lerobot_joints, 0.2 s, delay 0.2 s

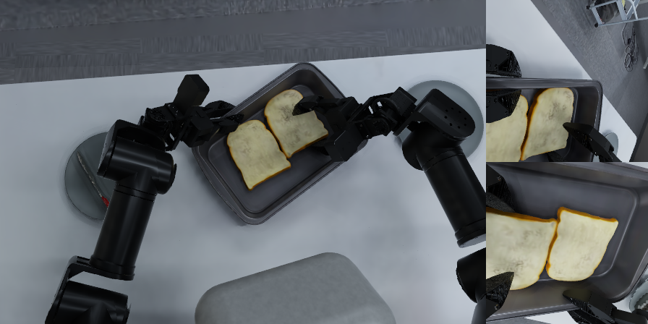R joints -33 -30 37 -66 31 -33 60, 483 -108 29, 12 58 -81, 73 50 47, 81. L joints -18 12 -18 -87 -8 43 -50, 520 40 42, 36 -68 -63, -81 -57 15, 15. Camera 156 35 1123, 23 -1 -97, -3 -100 0
{"right_j1.pos": -33.3, "right_j2.pos": -30.0, "right_j3.pos": 36.7, "right_j4.pos": -66.2, "right_j5.pos": 31.3, "right_j6.pos": -32.8, "right_j7.pos": 60.0, "right_grip.pos": 88, "left_j1.pos": -18.4, "left_j2.pos": 12.5, "left_j3.pos": -18.2, "left_j4.pos": -87.5, "left_j5.pos": -7.5, "left_j6.pos": 43.1, "left_j7.pos": -50.4, "left_grip.pos": 16}

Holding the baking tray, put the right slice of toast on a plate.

{"right_j1.pos": -27.9, "right_j2.pos": -34.8, "right_j3.pos": 32.5, "right_j4.pos": -75.9, "right_j5.pos": 30.9, "right_j6.pos": -34.2, "right_j7.pos": 53.7, "right_grip.pos": 87, "left_j1.pos": -18.4, "left_j2.pos": 12.5, "left_j3.pos": -18.2, "left_j4.pos": -87.5, "left_j5.pos": -7.5, "left_j6.pos": 43.1, "left_j7.pos": -50.4, "left_grip.pos": 0}
